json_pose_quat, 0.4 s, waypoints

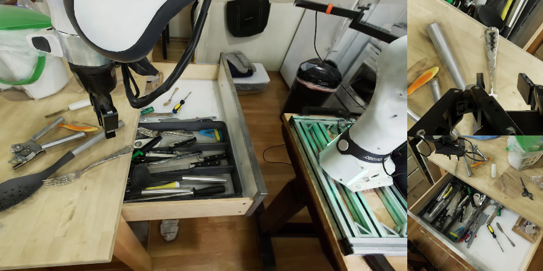R 700 43 107, 11 10 -99, -57 82 2, 42. Camera 499 358 457, -6 -66 -75, -100 0 7
{"arm": {"position": [0.700, 0.043, 0.107], "rotation": [0.067, -0.297, 0.952, 0.029], "gripper": 0.042}}

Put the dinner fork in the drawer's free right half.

{"arm": {"position": [0.737, 0.076, 0.091], "rotation": [0.039, -0.320, 0.947, 0.011]}}
